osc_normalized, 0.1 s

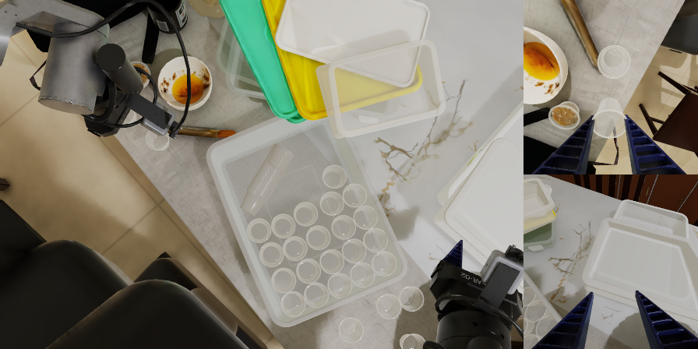R 430 -252 176, 76 21 -61, 33 -94 9, 55. L 218 341 86, 0 0 -100, -97 -26 0, 40. Camera 204 -4 965, 11 10 -99, 68 -74 0

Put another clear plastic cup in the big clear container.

[0.000, 0.000, 0.000, 0.000, 0.000, 0.000, -0.07, 0.010, -0.030, 0.022, 0.000, 0.000, 0.000, 0.27]
